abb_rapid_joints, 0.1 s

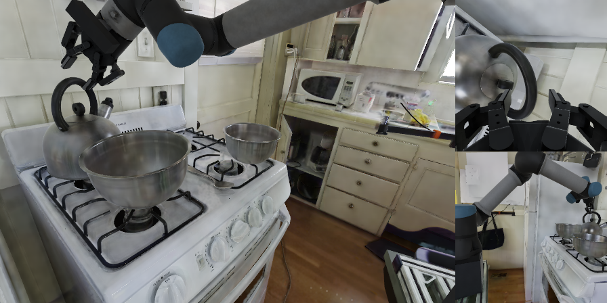R joints -193 -46 65 -153 -71 -111, 927 -3 268, 72 16 -67, 65 19 74, 50. Camera 406 381 340, 31 -86 -41, -93 -37 6
MoveAbsJ [-193.4,-45.8,64.5,-153.4,-71.3,-110.8], vmax, fine, tool0;
g_MoveTo 50.4;

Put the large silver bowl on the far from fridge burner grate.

MoveAbsJ [-193.9,-48.2,67.0,-153.5,-71.1,-111.2], vmax, fine, tool0;
